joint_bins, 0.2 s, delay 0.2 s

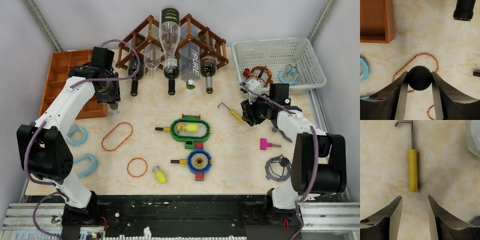R joints -2 88 48 -11 -28 -33, 362 -259 65, 56 45 -69, 64 -77 1, 33. L joints -12 98 85 -51 -10 -17, 386 248 149, 46 8 -88, 13 -99 -2, 32. Camera -153 -37 957, 48 4 -87, 0 -100 -4

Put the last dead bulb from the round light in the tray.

128 128 129 128 128 128 93 139 143 147 119 132 136 0
